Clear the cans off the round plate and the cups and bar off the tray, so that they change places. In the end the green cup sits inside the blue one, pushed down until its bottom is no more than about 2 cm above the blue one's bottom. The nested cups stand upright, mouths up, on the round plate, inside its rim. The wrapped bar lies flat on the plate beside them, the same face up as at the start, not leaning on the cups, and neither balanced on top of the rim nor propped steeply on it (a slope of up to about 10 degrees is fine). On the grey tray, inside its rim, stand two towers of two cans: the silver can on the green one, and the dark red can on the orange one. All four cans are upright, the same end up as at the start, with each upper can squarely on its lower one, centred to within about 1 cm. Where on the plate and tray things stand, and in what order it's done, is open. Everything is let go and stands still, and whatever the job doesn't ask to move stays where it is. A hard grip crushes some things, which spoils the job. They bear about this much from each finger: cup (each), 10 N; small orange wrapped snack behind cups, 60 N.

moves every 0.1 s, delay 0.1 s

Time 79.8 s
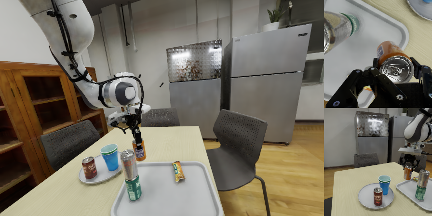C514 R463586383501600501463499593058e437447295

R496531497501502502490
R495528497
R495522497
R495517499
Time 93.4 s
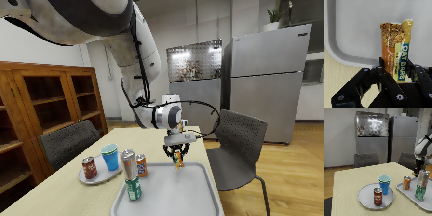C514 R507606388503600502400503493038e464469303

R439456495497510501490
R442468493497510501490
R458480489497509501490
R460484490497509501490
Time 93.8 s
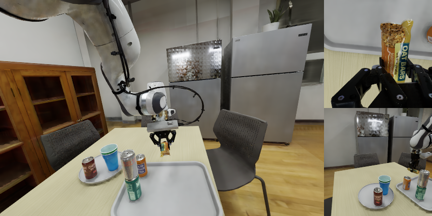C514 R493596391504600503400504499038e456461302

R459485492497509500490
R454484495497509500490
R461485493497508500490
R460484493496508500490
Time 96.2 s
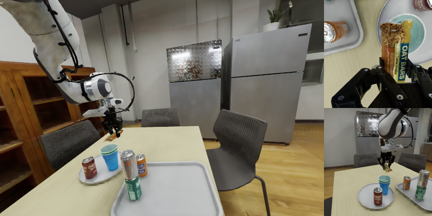C514 R423577406508600499406508534038e427453304

R467493506497509497490
R463494508496510497490
R470497506496508497490
R469502507496509497490
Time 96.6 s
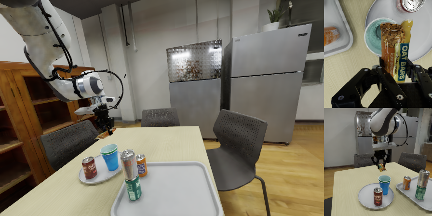C514 R411575409509600497409509540038e422454306

R468508509496510497490
R464511510496512496490
R472511508497510497490
R476520508497508497490
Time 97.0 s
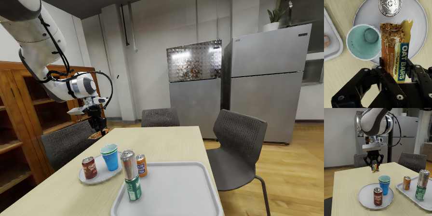C514 R400576411509599496412510547038e418458309

R481528507497506497490
R481536507497506497490
R487530506497505497490
R491534506498504497490
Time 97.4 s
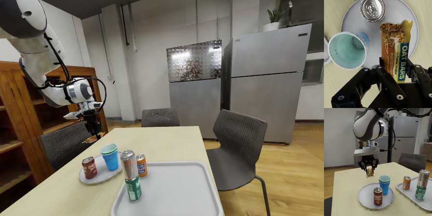C514 R393583413509599494414511550038e415463313

R496538506499503497490
R498544506499502497490
R500537506500502497490
R501540506500502497490
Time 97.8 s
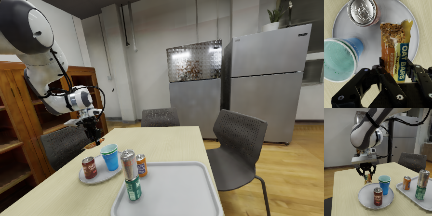C514 R390595413510599492414513550038e413470318

R502542506501502498490
R503544505501502498490
R503537505501502498490
R503534505501502498490
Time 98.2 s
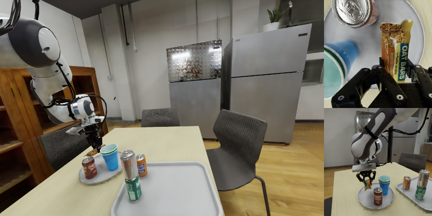C514 R390607413510599492414513550038e412477322

R502528505501502498490
R502525505501502498490
R502522504501502498490
R502517504501502498490
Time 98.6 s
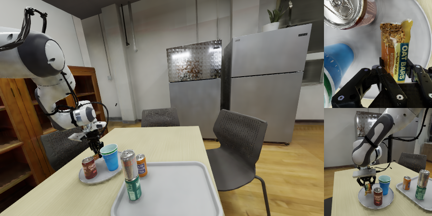C514 R390614413510599492414513550038e411481324

R502515504501502498490
R503512504501502498490
R503512504501502498490
R503512503501502498490
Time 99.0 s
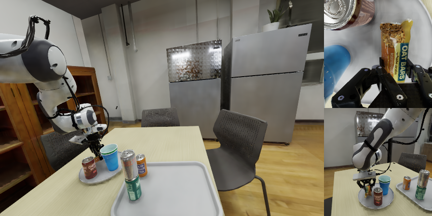C514 R390618414510599492414513550038e411484325

R503513503501502498490
R503511503501502498490
R502509503501502498490
R502506503501502498490
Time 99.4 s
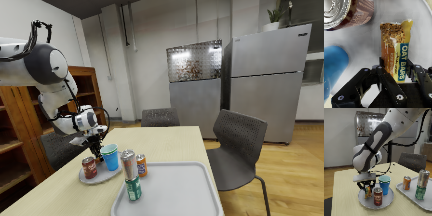C514 R390621414510599492414513550038e411486326

R502504502501502498490
R503503502501502498490
R503502502
R503502502
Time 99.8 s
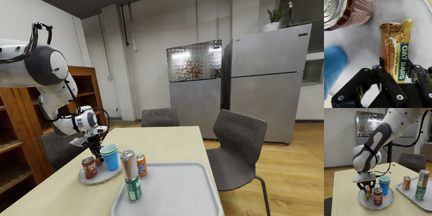C514 R390621414511599492415514551038e411487326

R502502501
hold
hold
hold
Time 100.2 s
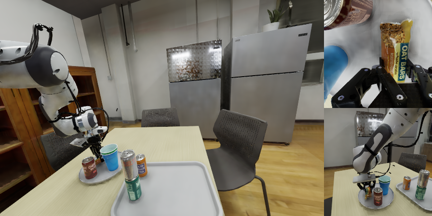C514 R391622414512599493416514552038e411487326

hold
hold
R500500500499500500519
R500500499499500500519
R500500499499500500519
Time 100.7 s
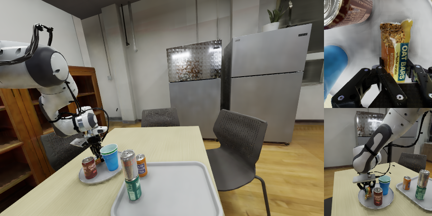C514 R391622415512599493416514552041e411487326

R500500499499500500513
hold
hold
R500500498
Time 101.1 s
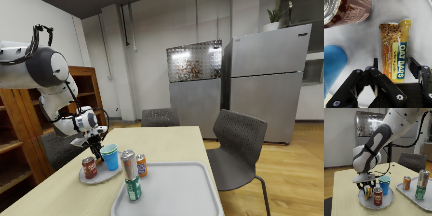C514 R391622415512599493416514552057e411487326

R500500498
R500499498
hold
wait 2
R498488500
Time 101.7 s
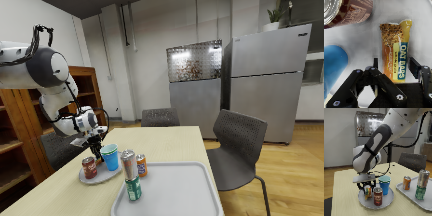C514 R391622414513599492416515552057e410487326

R496477501
R496455499
R497435497
R499421487
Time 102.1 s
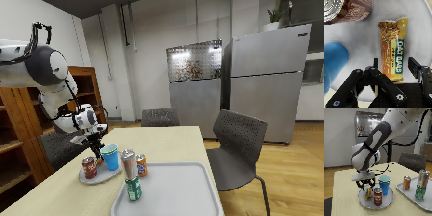C514 R390615417513599493416515552057e411483324

R500414476
R502424453501500505518
R504436435502500508518
R506460439502499508515
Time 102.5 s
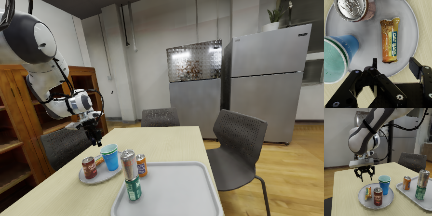C514 R389592413512599494416513553070e412470317

R507478439503499508506
R506491444503499507500
R504498448503499507500
R503498454504499506500
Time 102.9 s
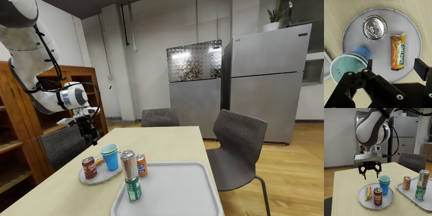C514 R391587400507600495415509553076e415457308

R502496460504499506500
R502494470503500505500
R502496475503500504500
R502498480503500504500
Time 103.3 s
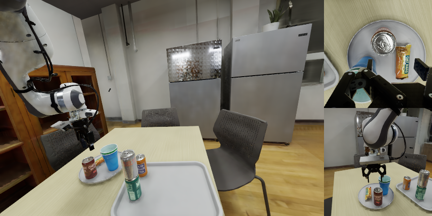C514 R392588392505600496415506552076e417453304

R501501482504500504500
R501502483503500504500
R501502483503500504500
R501502483503500504500
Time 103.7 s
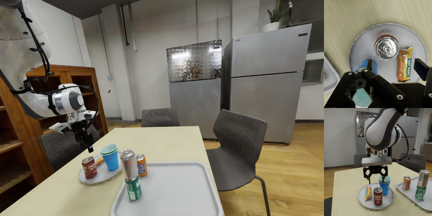C514 R392590390504600497415505553076e417451303

R501501484503500504500
R501499486503499504500
R501496489503499504500
R501495491503500503500
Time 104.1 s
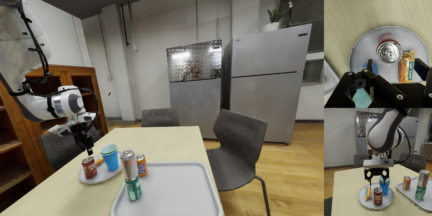C514 R392591388503600497415504552076e417451302

R501494492503500503500
R500494492503500503500
R501496491502500502500
R502498491
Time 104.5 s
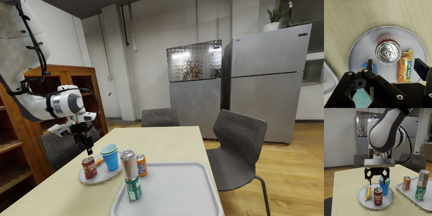C514 R392590387501600500415501552076e418450301

R501500493
R500501497
hold
R499502502
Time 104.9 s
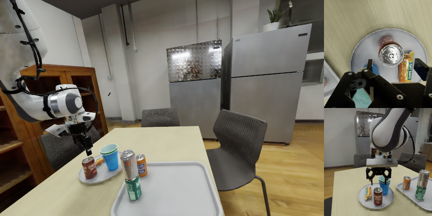C514 R392589385500600500415500552076e418449299

R499502502
R499502502
R499502502
R499502502
R499501502
R499501502
R499502502
R499512503
R498522504
R499530504
R499532505
